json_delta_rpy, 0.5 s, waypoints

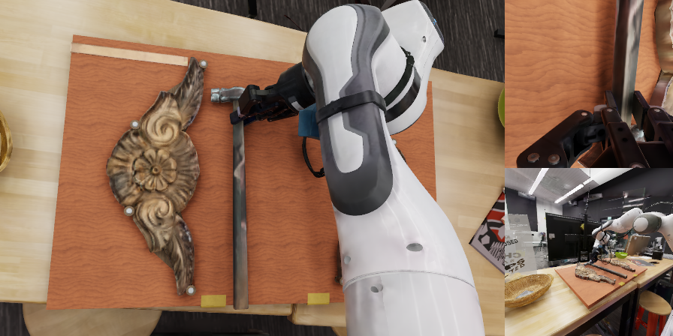R 626 39 62, -18 58 -80, 2 81 58, 23. Camera 449 193 732, 12 -24 -96, -5 -97 24

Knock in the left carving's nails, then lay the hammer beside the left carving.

{"arm": {"position": {"x": 15.2, "y": -2.1, "z": -4.8}, "rotation": {"roll": 1.6, "pitch": -1.4, "yaw": -3.2}, "grip": 0.00}}
